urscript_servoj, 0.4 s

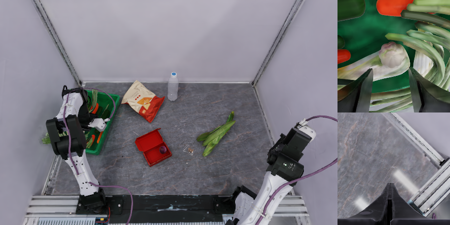R joints -37 43 65 -62 6 5, 146 -427 264, 55 -54 -64, -70 -72 0, 0. L joints 15 118 96 -76 -8 116, 354 450 81, -17 9 -98, -96 21 19, 46. Camera -160 16 981, 56 -2 -83, 0 -100 2
servoj([-0.6383, 0.7453, 1.1267, -1.0851, 0.0974, 0.0909]) # right
rq_move(255) # right
servoj([0.2688, 2.0540, 1.6807, -1.3317, -0.1368, 2.0316]) # left
rq_move(118) # left

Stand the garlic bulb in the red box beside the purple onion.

servoj([0.2681, 2.0365, 1.6490, -1.3033, -0.1432, 2.0374]) # left
rq_move(122) # left
